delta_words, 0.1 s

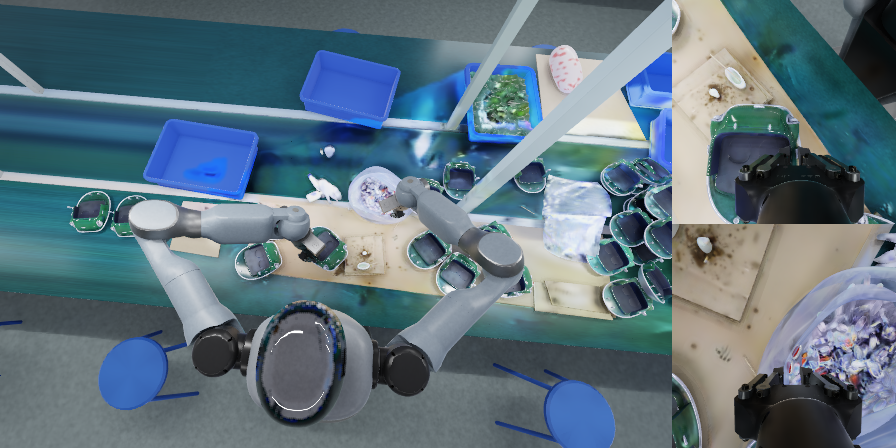R 241 1221 451, -4 99 13, -40 -14 91, 22. L -56 1152 233, 19 97 -17, -66 -1 -75, 12. Camera 1262, 1 95 31, 100 -1 0

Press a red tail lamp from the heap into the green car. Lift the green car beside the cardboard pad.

R right 1 down 4 near 1 tipaway 2 ccw 1 tipleft 2 close 8 L right 0 tipaway 0 close 12
